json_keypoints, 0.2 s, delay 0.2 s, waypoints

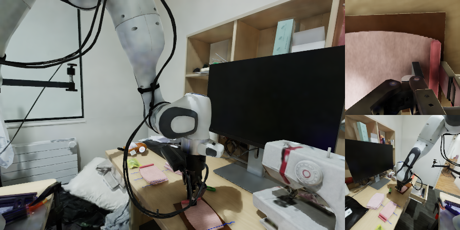R 533 -84 18, -1 0 -100, 20 98 0, 22. Camera 206 -477 374, 52 84 -15, 85 -52 3
{"arm": {"points": [534.5, -84.0, 137.8, 529.0, -104.7, 17.9, 537.3, -63.2, 17.8]}}

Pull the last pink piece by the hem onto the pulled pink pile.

{"arm": {"points": [538.8, -84.2, 136.4, 534.0, -104.4, 16.4, 542.4, -63.3, 16.5]}}
